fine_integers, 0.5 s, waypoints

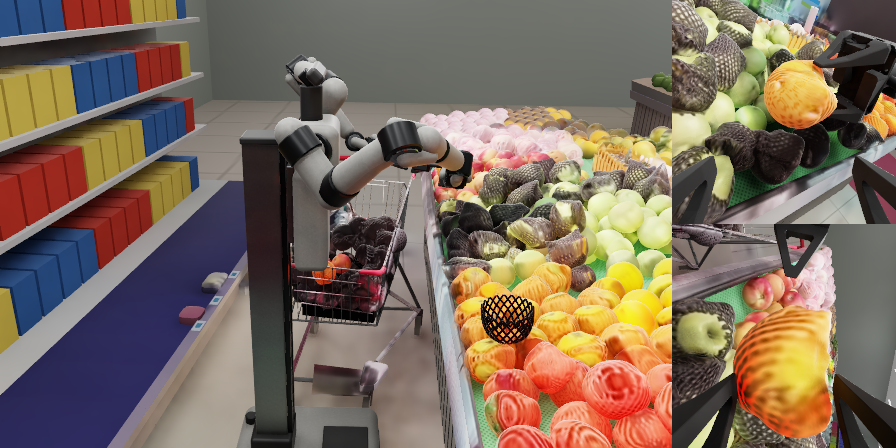R 426 115 145, 6 95 -31, 13 30 94, 63. L 353 226 131, 74 -67 -9, -59 -71 39, 88. Base. Camera 148 -1679 628, -3 94 -34, 100 3 0
42601,11466,14469,-2225,-25084,-18237,6273,35322,22604,13137,18763,-3152,14651,8828,0,0,0

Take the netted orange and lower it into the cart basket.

42098,12451,13478,-1505,-25009,-18444,5198,36193,21774,13252,18687,-3186,14711,9000,0,0,-4
